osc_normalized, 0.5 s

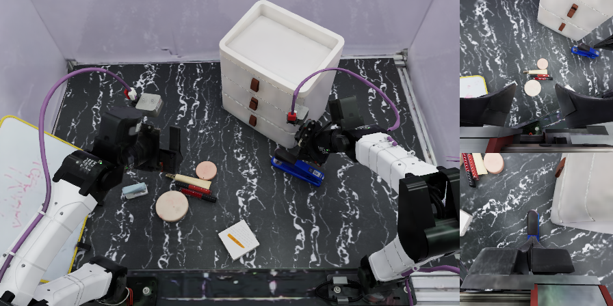R 330 -161 84, 35 63 -70, 87 -50 -1, 0. L 263 178 219, 70 -29 -65, -29 -95 12, 91. Camera -180 0 950, 51 2 -86, 0 -100 -3

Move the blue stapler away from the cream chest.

[-0.037, -0.030, -0.036, 0.027, -0.004, 0.013, -0.70, 0.000, 0.000, 0.000, 0.000, 0.000, 0.000, -1.00]
